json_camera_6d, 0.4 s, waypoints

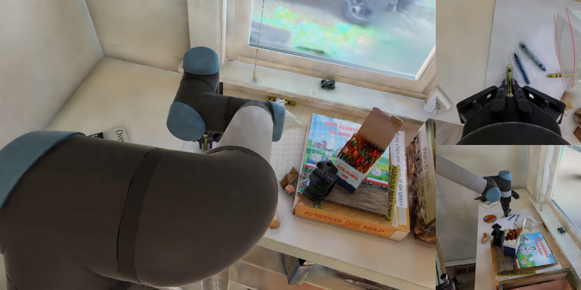R -33 -3 934, 1 59 81, 100 1 -2, 8. Camera 770, 0 -60 -80
{"arm": {"position": [-0.033, -0.003, 0.934], "rotation": [0.022, -0.805, 0.593, 1.000, 0.014, -0.018], "gripper": 0.008}}

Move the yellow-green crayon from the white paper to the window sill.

{"arm": {"position": [0.065, -0.079, 0.880], "rotation": [0.431, -0.759, 0.488, 0.902, 0.386, -0.196], "gripper": 0.000}}
